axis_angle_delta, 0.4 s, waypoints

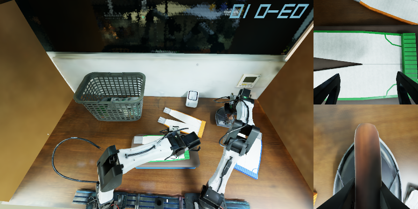R 512 -503 108, 45 -8 -89, -20 -98 -1, 29. L 244 -88 159, 50 3 -87, 1 -100 -3, 74. Camera -63 -19 862, 65 2 -76, 1 -100 -2

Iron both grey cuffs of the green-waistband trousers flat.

right position: 0.0 -0.1 -2.7; rotation: -0.74 -0.65 0.15 0.5; gripper: 0.0
left position: -0.7 -4.0 -1.0; rotation: -0.27 0.96 -0.04 2.9; gripper: 7.2
